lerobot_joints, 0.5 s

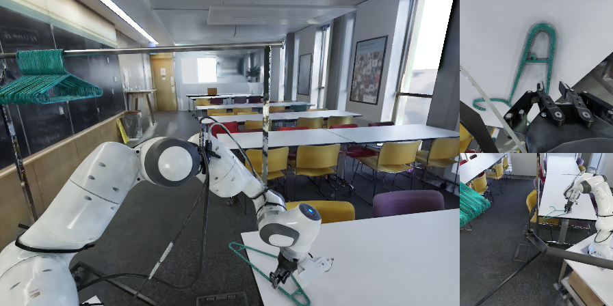R joints -4 42 -17 -101 39 132 -127, 607 -167 28, 2 27 -96, -99 17 2, 40. Camera -24 -522 734, 70 65 -29, 67 -74 -2
{"j1.pos": -4.0, "j2.pos": 42.5, "j3.pos": -17.1, "j4.pos": -101.4, "j5.pos": 39.4, "j6.pos": 132.0, "j7.pos": -127.0, "grip.pos": 45}

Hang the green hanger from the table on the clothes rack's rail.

{"j1.pos": -4.4, "j2.pos": 44.3, "j3.pos": -16.4, "j4.pos": -100.9, "j5.pos": 40.4, "j6.pos": 134.8, "j7.pos": -127.8, "grip.pos": 46}
